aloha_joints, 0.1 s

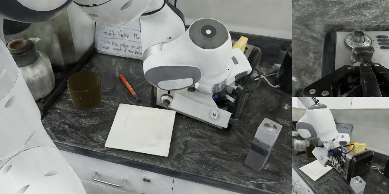R joints -36 -5 8 -153 48 170 -60, 426 -263 114, 43 -10 -90, 24 97 0, 0. Camera -210 -244 700, 71 19 -68, 26 -96 0
[-0.632, -0.094, 0.148, -2.669, 0.836, 2.962, -1.047, 0.00]

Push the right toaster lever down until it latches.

[-0.612, -0.055, 0.142, -2.662, 0.914, 2.986, -1.119, 0.00]
